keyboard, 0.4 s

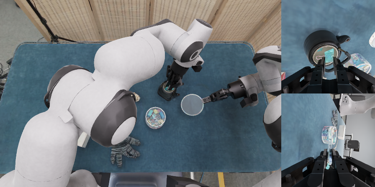R 302 744 246, -90 36 -24, -35 -93 -9, 10. L 143 777 333, -26 90 -35, 31 -27 -91, 17. Camera 858, 0 94 35, 100 0 0

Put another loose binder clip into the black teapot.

R> x10 L> f2 x14
